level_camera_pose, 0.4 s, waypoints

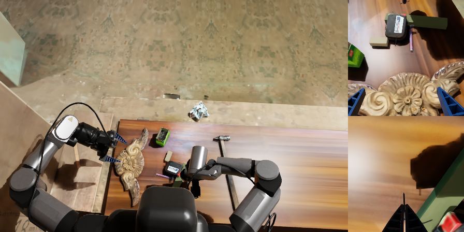R 111 1234 220, 0 100 -5, -100 0 -8, 2. L -226 1099 313, 74 64 -20, -27 1 -96, 85. Camera 1326, 2 91 41, 100 -2 0
R528809305500600495400500492002 L444775328574564480473501404085

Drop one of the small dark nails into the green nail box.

R518798320496600507401496491000 L443775328574564480474501404085
